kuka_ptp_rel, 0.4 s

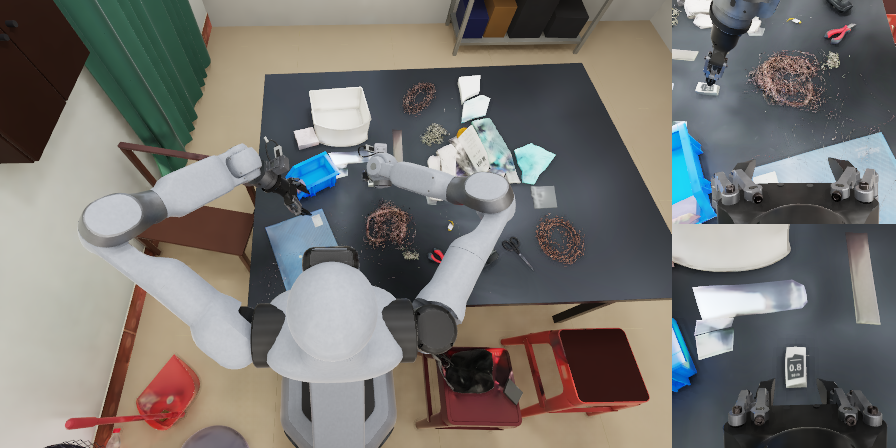R joints -140 -57 88 85 147 -19 42, 650 -167 71, 48 -2 -88, -4 -100 0, 48. L joints -72 -46 110 -103 -77 21 43, 454 70 223, 4 -54 -84, -100 -7 0, 82. Camera -142 -8 1231, 46 -1 -89, -4 -100 -1

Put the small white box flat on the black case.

R: PTP_REL {A1 -1.12, A2 0.06, A3 0.96, A4 -0.58, A5 -0.73, A6 -0.23, A7 0.17}
R: GRIP(48.0)
L: GRIP(83.3)
